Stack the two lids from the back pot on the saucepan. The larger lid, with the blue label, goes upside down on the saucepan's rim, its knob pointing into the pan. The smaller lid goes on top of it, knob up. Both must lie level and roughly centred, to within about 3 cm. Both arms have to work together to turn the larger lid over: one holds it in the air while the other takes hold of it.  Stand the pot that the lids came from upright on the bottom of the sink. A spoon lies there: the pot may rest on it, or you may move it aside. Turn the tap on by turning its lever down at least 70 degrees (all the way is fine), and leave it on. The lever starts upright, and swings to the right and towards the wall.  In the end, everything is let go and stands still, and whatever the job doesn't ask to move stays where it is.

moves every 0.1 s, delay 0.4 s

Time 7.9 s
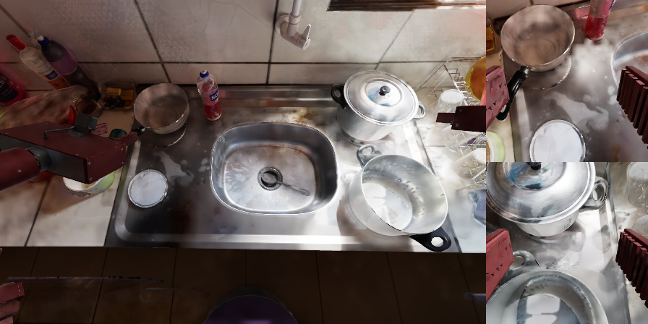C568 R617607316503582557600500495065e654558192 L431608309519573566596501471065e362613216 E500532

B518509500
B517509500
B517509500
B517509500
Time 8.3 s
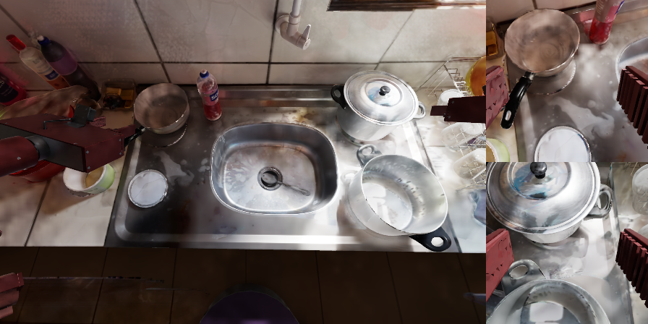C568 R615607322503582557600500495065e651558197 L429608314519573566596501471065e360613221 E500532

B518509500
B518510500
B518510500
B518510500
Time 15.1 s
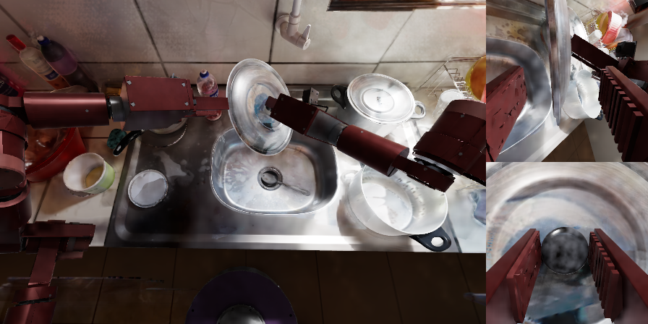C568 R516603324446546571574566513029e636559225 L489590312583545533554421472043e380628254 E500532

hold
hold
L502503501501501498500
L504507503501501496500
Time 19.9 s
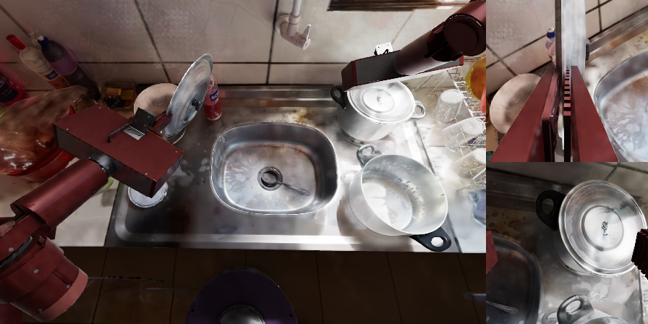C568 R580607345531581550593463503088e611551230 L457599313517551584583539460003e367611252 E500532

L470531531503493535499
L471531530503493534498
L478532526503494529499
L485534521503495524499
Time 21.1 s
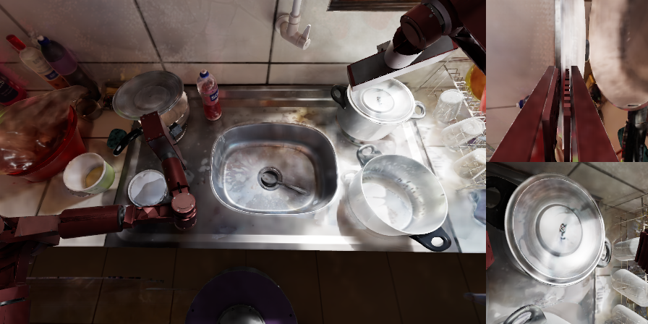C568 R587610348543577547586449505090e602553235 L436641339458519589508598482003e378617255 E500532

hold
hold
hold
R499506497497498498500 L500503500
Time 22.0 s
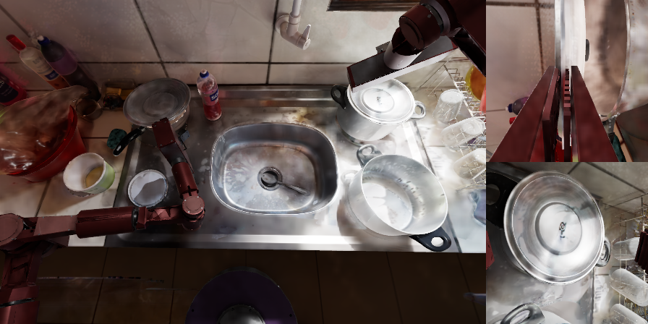C568 R587611347544578546584447509090e601555236 L438646340458519589508598482003e381621255 E500532

R494536489487487490484 L500511500500500500505
R496527491490491493489 L500512500500500500506
R498514495494495496495 L501508498500500501514
R499504499 L502503496500500501512
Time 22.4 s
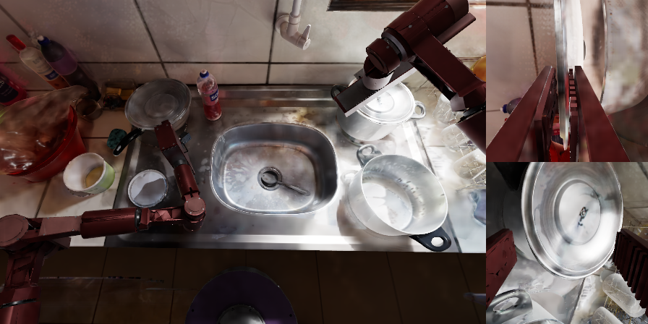C568 R584628342547580537569440542056e600559239 L438651340458519589508598483006e381623255 E500532

L506495488
L509490481
L509477481500500498500
L507466484499500497500
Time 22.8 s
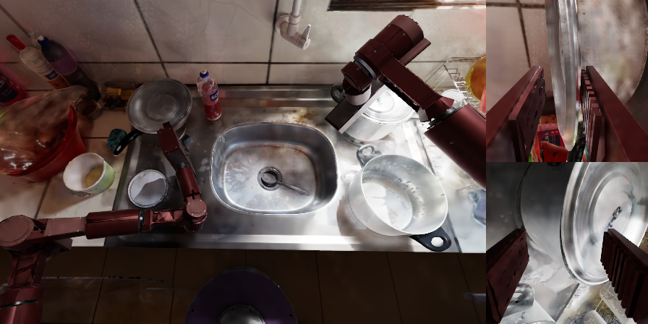C568 R583635340549580534561441553045e598562241 L438654339458519589507598483023e382624255 E500532

L498460491497499489505e491493499
L491459497495499481505e483496496
L483465501493498472508
L477470503491498465506
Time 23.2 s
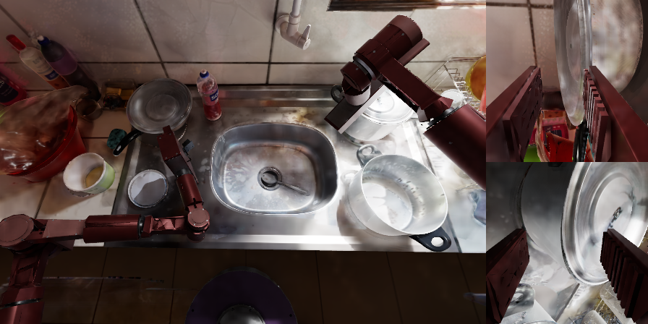C568 R583635340549580534561441553045e598562241 L441648332458520589509598482023e382623255 E500532

L475473504490498463508
L475476504490497464507
L475476504490497462509
L475475504490498462507e480514488
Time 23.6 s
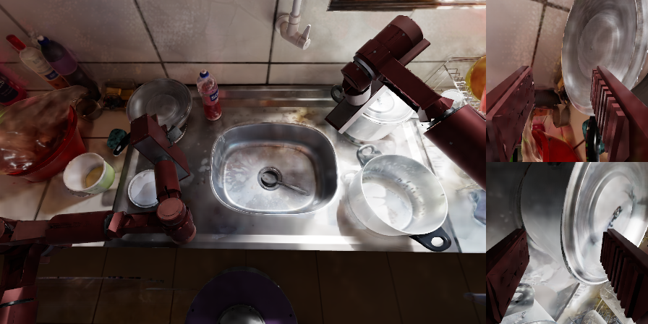C568 R583635340549580534561441553045e598562241 L438632331467541585540588473033e375621253 E500532

L476476504490498464508e485515490
L479478503491498466506
L484484502494498475500
L489489502496499484500
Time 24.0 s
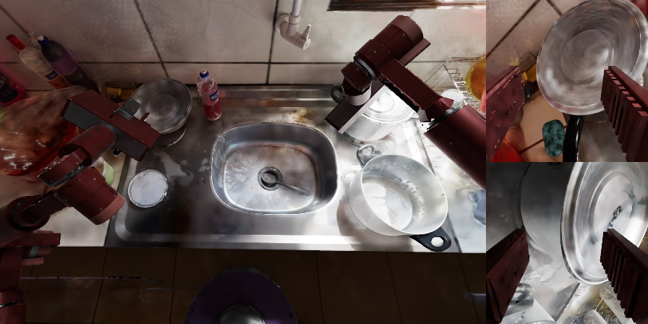C568 R583635340549580534561441553045e598562241 L427619334500568573583541462047e362623248 E500532

L495496501498500493500
hold
hold
hold
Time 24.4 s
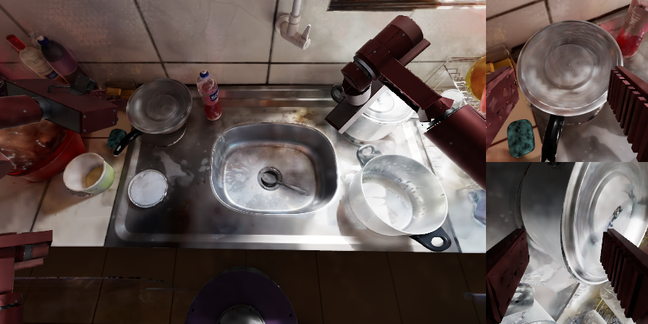C568 R583635340549580534561441553045e598562241 L419612335524572565593503462053e357627245 E500532

hold
R505508502500499500500
R510516505501498500500
R513520507
R513520508
R508517506
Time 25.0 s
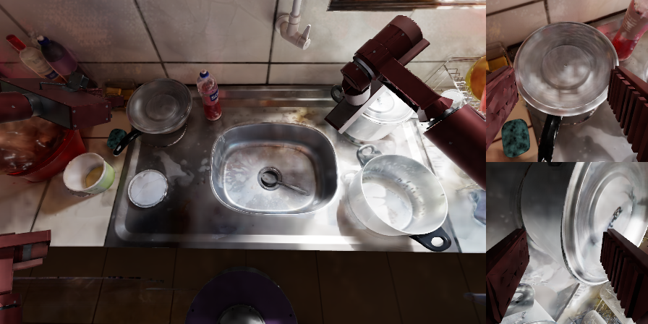C568 R583636340549580534561441553045e598563241 L418611335525571565593502462053e356627245 E500532

R505514503501500498500
R502511501
R501509500501500498500
R499504499505500495492
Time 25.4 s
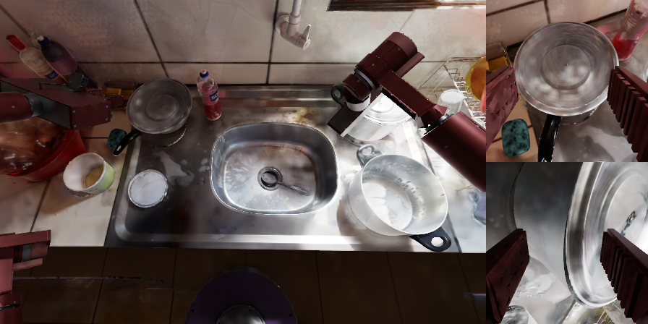C568 R588645342549580535559440554045e601566242 L418611335525571565593502462053e356627245 E500532

R498501498507499492492
R497499498507499491492
R497499498508499491493
R497499498508499492492
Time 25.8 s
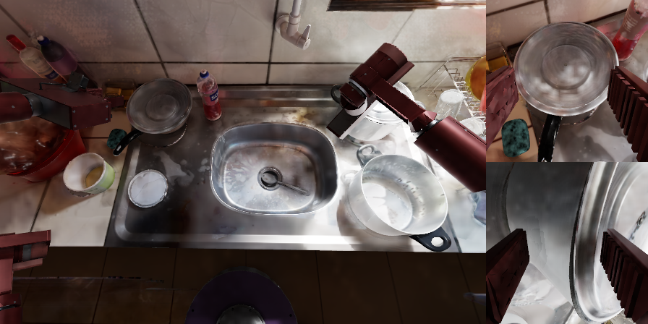C568 R589647343552577537557436552042e601567243 L418611335525571565593502462053e356627245 E500532

R497498497507499492494
R498493499506499493495
R498489500505499494500
R501489502504500495500
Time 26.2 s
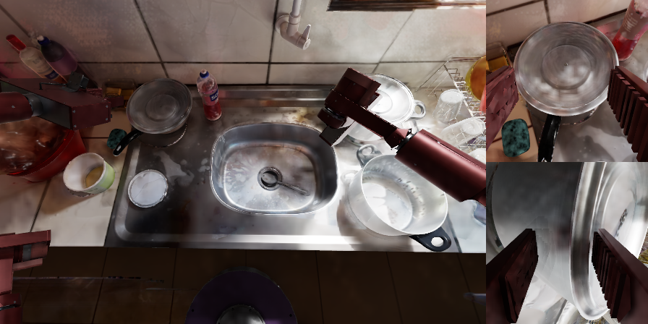C568 R588647343562563547546423543031e596566243 L418611335525571565593502462053e356627245 E500532

R502489503503500496500
R502489502
R501489502
R501488502502500498494
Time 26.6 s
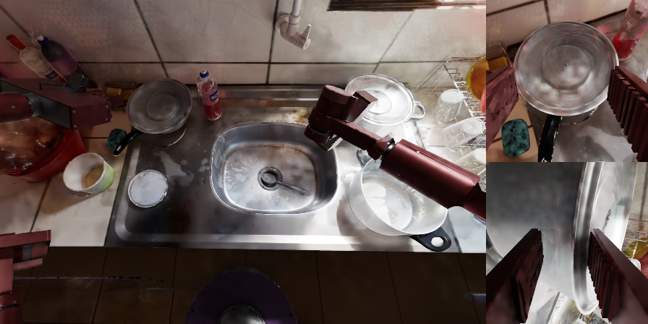C568 R588645342566554551539416539027e593564242 L418611335525571565593502462053e356627245 E500532

R502488502503499497494
R502489503504499496491
R502490503505500495493
R500495501502500497483
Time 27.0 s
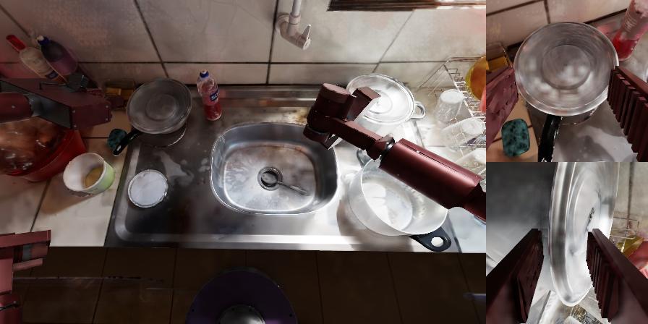C568 R588641343568552552537415537023e592563242 L418611335525571565593502462053e356627245 E500532

R500499500500500499484
hold
hold
hold
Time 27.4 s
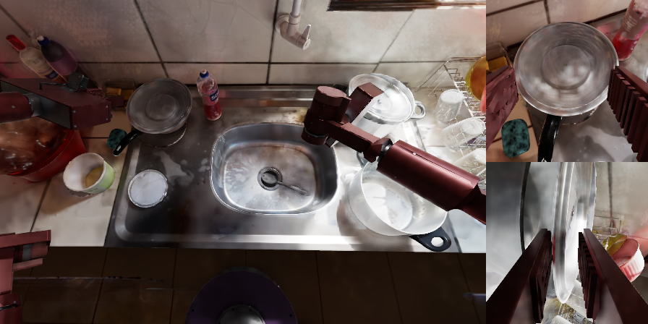C568 R589637344570545555532411531004e590562241 L418611335525571565593502462053e356627245 E500532

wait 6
R498494499501500501496 L506498498499500498500
R496488498 L511495497498500496500
R491476496505500503496 L521492493497500493500
R486466493507500505497 L529488490497500491500
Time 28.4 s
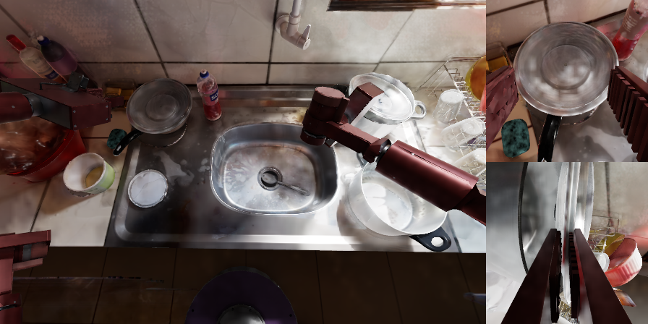C568 R589636344571545555532411532004e590561241 L418611335525571565593502462053e357627245 E500532

R480461488512499510498 L534486489497500490500
R475462484517499514498 L535486489496500489500
R468463479523499517498 L536486489496500489500
R463464475528499521498e508476481 L536486488496500489500
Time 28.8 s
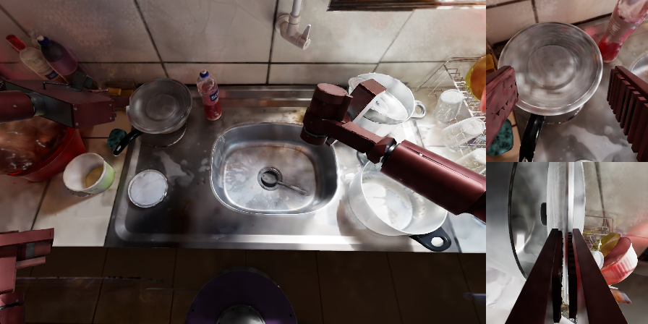C568 R585628342569544558534410528002e591556238 L426609332532572562593491463053e360626247 E500532

R461466473529499523498e506480483 L536485488496501489500
R460467472529499523498 L536485489496501489500
R459471471527498524498 L536486489496500489500e524503509
R458475471525497526498 L536486488496500489500e525504508
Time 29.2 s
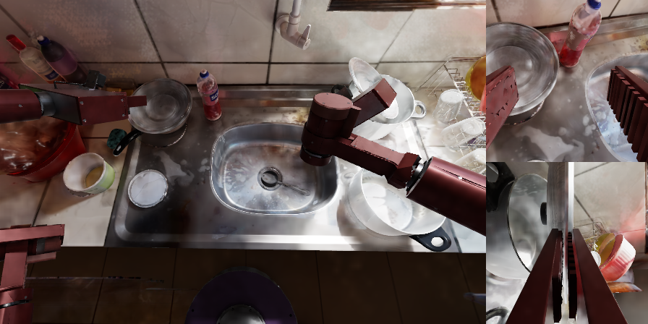C568 R571613335558537573556417498002e592545230 L441603327543569558590474465053e367625250 E500532

R458482470522495529498 L536486488496500489500
R456487470520494531498 L536486488496500489500
R455493470517492533498 L536485488496500489500
R455498469515491534498 L536486489496500489500
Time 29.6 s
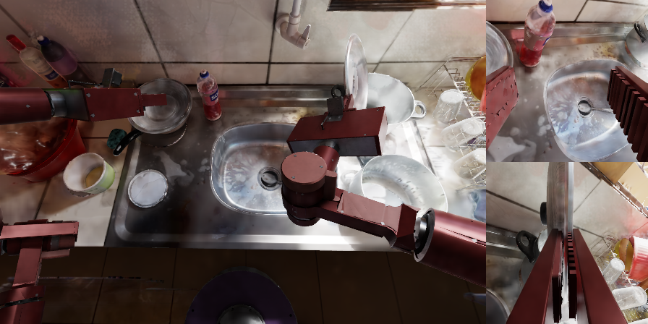C568 R554601323546522586581450470002e592539225 L456597321554565553584457467053e376625254 E500532

R455502469513489535498 L536486489496500489500
R455504470512488535498e496517515 L536485488496500489500
R459504472511489533498e491521518 L534487489497500489500
R460505472510489532498 L533487489497500490500
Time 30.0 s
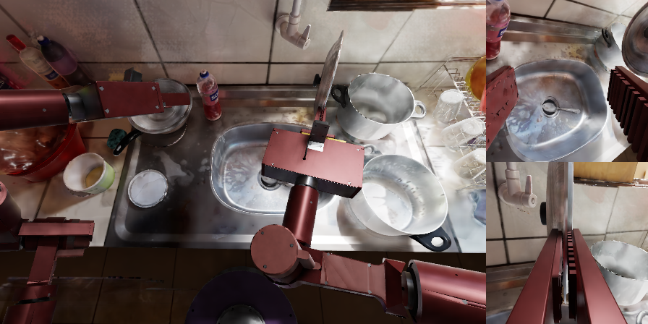C568 R534597311527513595596503472002e590540225 L471591316564559549576442471053e384626255 E500532

R470504479507492523498 L524491492497501493500
R480503486505495515498e495529520 L516494495498501495500e514504501
R490501493503498508498e501522516 L507497497e509504500
R498502499 L502500499
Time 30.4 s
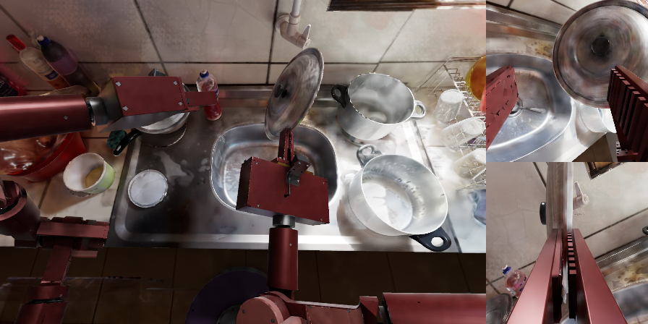C568 R516598299506502600584553494002e588547231 L485585311573551546566428476053e392627256 E500532

hold
hold
hold
L505503504
